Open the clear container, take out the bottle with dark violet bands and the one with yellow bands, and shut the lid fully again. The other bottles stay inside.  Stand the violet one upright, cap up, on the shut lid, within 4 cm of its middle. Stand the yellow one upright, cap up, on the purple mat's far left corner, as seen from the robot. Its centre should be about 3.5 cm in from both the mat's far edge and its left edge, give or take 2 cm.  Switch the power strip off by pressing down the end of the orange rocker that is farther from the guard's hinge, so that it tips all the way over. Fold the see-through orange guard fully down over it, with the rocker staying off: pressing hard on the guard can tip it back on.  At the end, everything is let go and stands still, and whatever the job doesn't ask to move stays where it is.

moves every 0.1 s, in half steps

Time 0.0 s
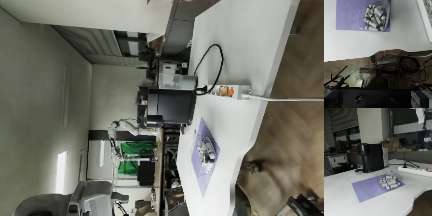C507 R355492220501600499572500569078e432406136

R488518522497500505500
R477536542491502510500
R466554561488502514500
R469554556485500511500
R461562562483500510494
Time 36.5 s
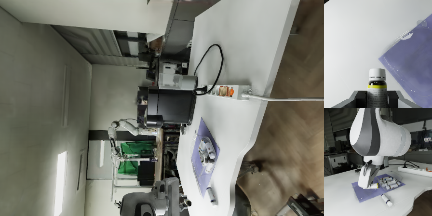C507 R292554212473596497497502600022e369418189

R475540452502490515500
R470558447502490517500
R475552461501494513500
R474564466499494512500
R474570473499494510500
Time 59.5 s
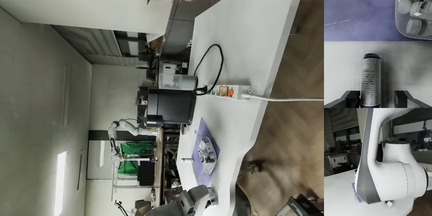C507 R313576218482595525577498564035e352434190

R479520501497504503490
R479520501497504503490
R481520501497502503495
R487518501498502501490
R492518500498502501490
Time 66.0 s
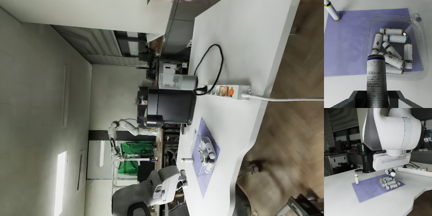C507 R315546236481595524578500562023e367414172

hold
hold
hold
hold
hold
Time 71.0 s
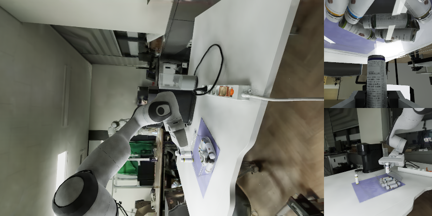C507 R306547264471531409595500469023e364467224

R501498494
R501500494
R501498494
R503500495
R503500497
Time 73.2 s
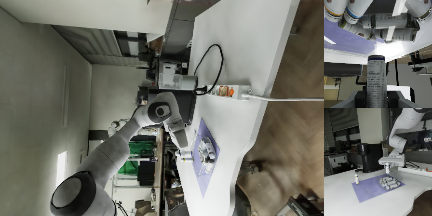C507 R306547263471531410595500469023e364465224

R498526500
R498528500
R498528501
R498522501
R497518503
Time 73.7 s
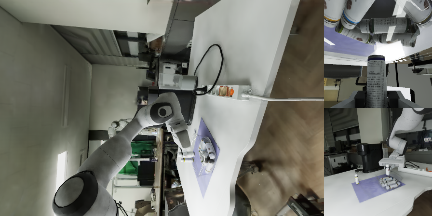C507 R307550263471532410595500469023e363467224

R495514503498498501531
R495512505498498501531
R495512505498498501520
R495512505
R495510505
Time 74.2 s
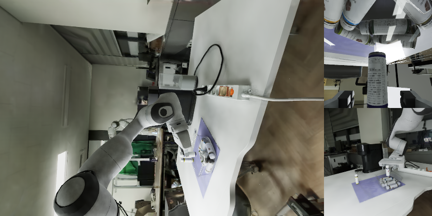C507 R307550263471531410595500469053e363467224

R497508505
R499502506
R501498504
R503492503
R502492500
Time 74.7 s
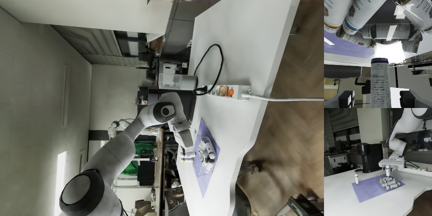C507 R306552263471531409595501470052e364470225

R500494500
R499496498
R497498497
R499498498
hold
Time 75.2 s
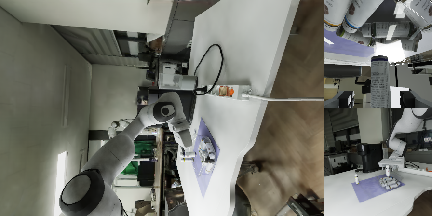C507 R306551263471530409595500470052e364470225

hold
hold
R512490526504498501500
R522480551508496502500
R527478563510494502500
R551480567521486505500
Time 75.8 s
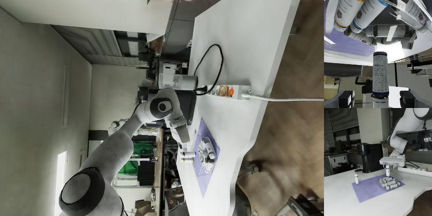C507 R308548269471532410595502470052e366471226

R567488563530480510500
R553498543527480509500
R555498527530476512500
R560496517535474515500
R570492516543470517500
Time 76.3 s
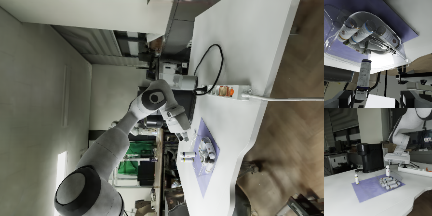C507 R319547277479546414598513484052e368469227

R577488514547470518500
R582482509549470519500
R584480503547470518500
R587482500546470520500
R590484496546470520500
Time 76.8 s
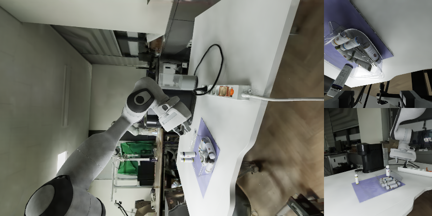C507 R332546283488568427597525507052e366454221

R590488496546470520500
R590490494544470520500
R591492492544470520500e521394441
R591496492545468518500e527400443
R591500490544468520500
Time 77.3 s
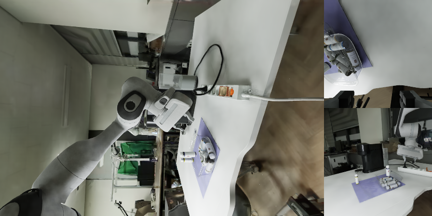C507 R347546288490585447590530531052e368440214

R589504490544468520500
R588510487544468520500
R588514487545466518500
R587520489545466516500
R585522491545468516500
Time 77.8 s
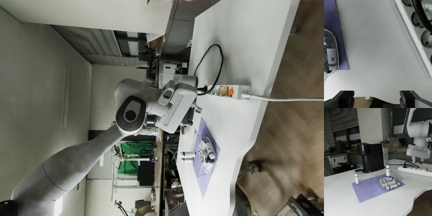C507 R362549292488595471578527556052e373430210

R584524493544468520496
R584526495544470520500
R584526495544470522500
R583526497544470520500
R558514490531478514500
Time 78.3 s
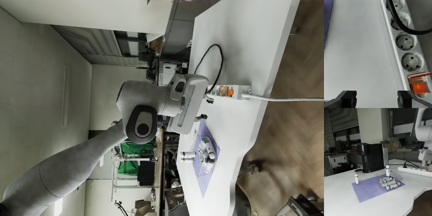C507 R376556295480598495564517575047e378428211

R554510489530480512500
R546506491528480511500
R543506493530480512500
R536504489521486507500
R534502488519488505500
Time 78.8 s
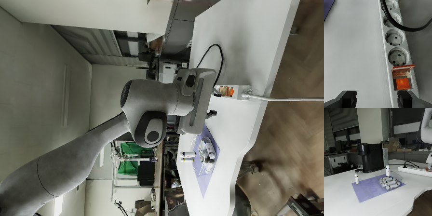C507 R383559297473596506555511583047e384427214

R530500487517488504500
R526500486518488503500
R527502484516490502500
R527502484516492502500
R527502484514492502500
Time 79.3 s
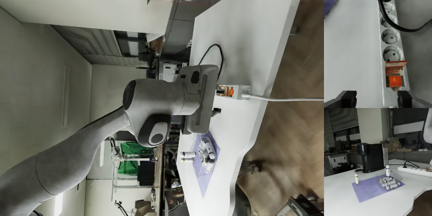C507 R387561298468594513550505586047e388428216

R529502485514490502500
R526502486513492499500
R520500485509494498500
R515500483507496496500
R509498482505498495500
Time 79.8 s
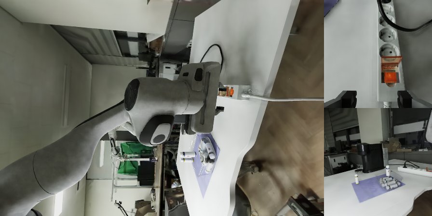C507 R389561298466593516548503588047e390428217

R507498481505498495500
R509498482503498495500e512488493
R509498482e512488493
R508494486
R506492491
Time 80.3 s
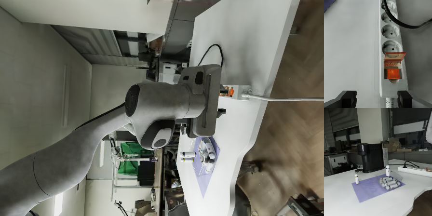C507 R390562296468593517547500588047e391427216

R503492497
R500496500
hold
R498504501
R500506502
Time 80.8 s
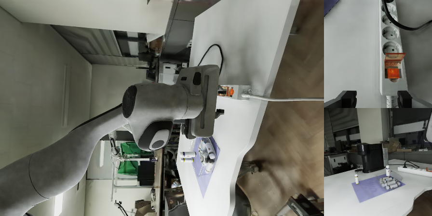C507 R390560296467593518547500588047e392426215

R501504502
R503504503
R503504503
R501504502
R500504502
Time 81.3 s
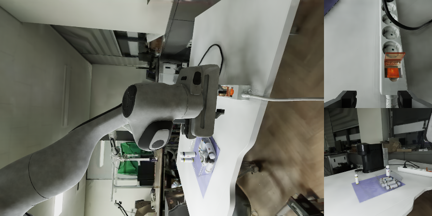C507 R390560296467593518547500588047e392426215

R500504502
R500504502
R482516512
R468524521
R458530526
R464528528
R472530528
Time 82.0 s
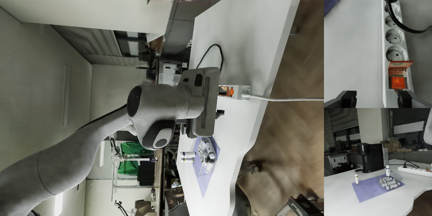C507 R386563297467593517546501589047e391428217

R479530526
R484528523
R484524521
R487522517
R490522516
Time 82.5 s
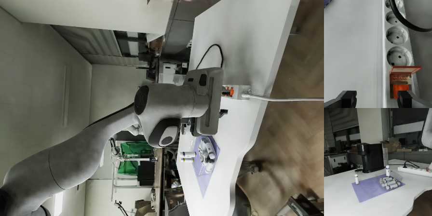C507 R384567298468593516546501589047e389432220

R492518516
R494520515
R494520515503504503500
R494518515503506503500
R494512515503504503500
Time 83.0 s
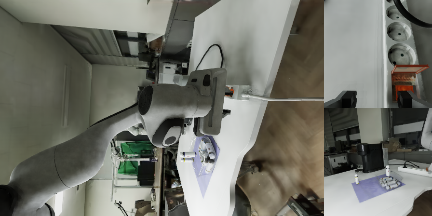C507 R384570298468594515546501589047e389433221

R496510515
R496508515
R496508515
R496508515
R496508515
R497508512
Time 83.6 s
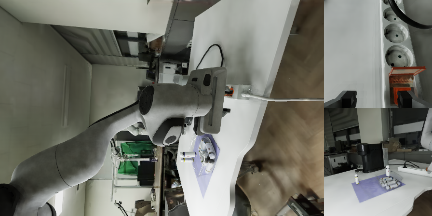C507 R383570300467593517548501588047e389434221

R499508506
R499508504
R498508501
R498508501
R498508501
R500508502
R500508502
R498508501
R498508501
R498508501
R500508502
R502480500
R504450499
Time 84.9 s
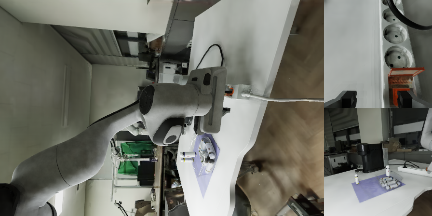C507 R383570300467593517548500588047e388434221

R502428500
R500408498
R477412500
R457426499
R440452499
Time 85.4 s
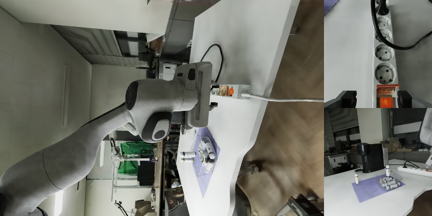C507 R380560305467592520548498588047e388430218

R433474503494500500500
R447498505494500499500
R463516507
R487530503495500497500
R500538500
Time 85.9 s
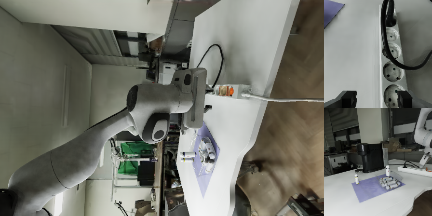C507 R371561306467592519547499588047e385432218

R516528494
R524512488
R533498484
R538490481
R539488475
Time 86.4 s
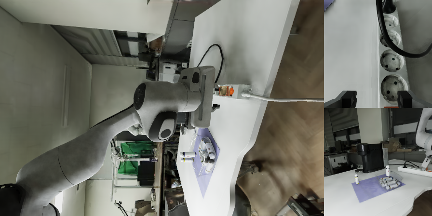C507 R376565306468593518548500588047e385435220

R535490468
R529488466
R523486467
R518484470
R518484470
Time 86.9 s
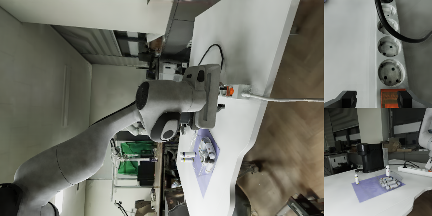C507 R381567304468593518548500588047e387435221

R514482471
R511484472
R511486474
R508484475
R506484477
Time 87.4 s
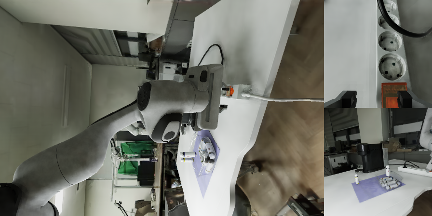C507 R382568303468593518548500588047e387434221

R505482479
R503482480
R503482480
R503482480
R503480480
R502480484
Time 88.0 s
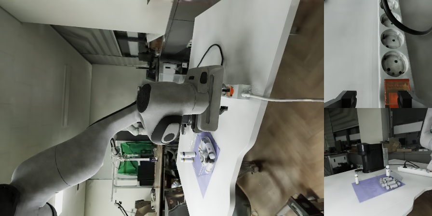C507 R383568301468593517548500588047e388434221

R501484490
R499490496
hold
R500504502
R501508504
